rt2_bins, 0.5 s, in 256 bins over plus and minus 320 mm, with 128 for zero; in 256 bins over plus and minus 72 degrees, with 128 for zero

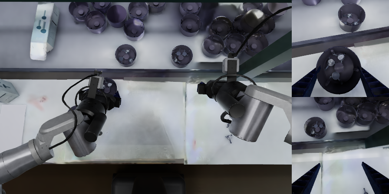R 467 -254 132, 50 -2 -87, -4 -100 0, 98. L 458 157 55, 62 -12 -77, -19 -98 0, 86. Camera 302 -2 859, 16 0 -99, 0 -100 0

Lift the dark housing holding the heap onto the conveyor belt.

0 128 128 128 128 128 128 13 180 144 126 128 128 143 73
